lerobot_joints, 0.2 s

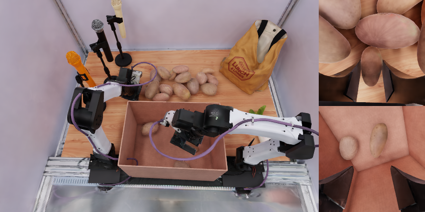R joints 79 75 73 -69 5 12, 55 -63 192, 16 31 -94, 92 -40 2, 79. L joints -13 100 54 -15 3 6, 357 222 20, 46 -16 -87, -33 -94 0, 41. Camera -200 15 947, 48 6 -88, 3 -100 -5
{"right_j1.pos": 79.4, "right_j2.pos": 75.1, "right_j3.pos": 73.4, "right_j4.pos": -69.1, "right_j5.pos": 4.7, "right_j6.pos": 12.0, "right_grip.pos": 87, "left_j1.pos": -12.6, "left_j2.pos": 99.7, "left_j3.pos": 53.6, "left_j4.pos": -15.2, "left_j5.pos": 3.5, "left_j6.pos": 6.3, "left_grip.pos": 45}

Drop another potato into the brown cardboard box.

{"right_j1.pos": 76.4, "right_j2.pos": 76.6, "right_j3.pos": 86.9, "right_j4.pos": -78.1, "right_j5.pos": 5.8, "right_j6.pos": 10.2, "right_grip.pos": 86, "left_j1.pos": -12.6, "left_j2.pos": 99.2, "left_j3.pos": 54.1, "left_j4.pos": -16.2, "left_j5.pos": 3.5, "left_j6.pos": 6.3, "left_grip.pos": 0}
